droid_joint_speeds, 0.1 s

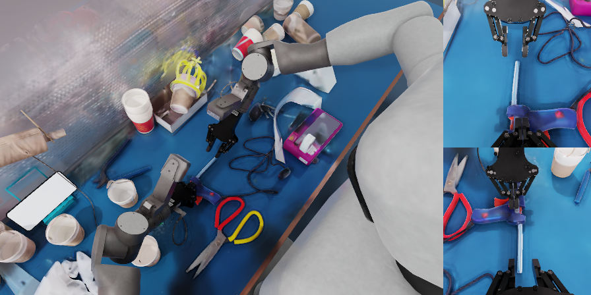R joints 77 54 -107 -86 44 -4 49, 393 -113 51, -7 70 -71, 99 11 1, 25. L joints -23 41 50 -103 -17 28 -41, 368 1 33, 13 -76 -63, -99 -16 -1, 1. Camera 114 158 765, 33 -36 -87, -72 -69 1

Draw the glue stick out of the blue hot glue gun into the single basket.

[-0.15, -0.15, -0.03, 0.15, -0.03, -0.08, -0.11, 0.66, 0.00, 0.00, 0.00, 0.00, 0.00, 0.00, 0.00, 0.98]
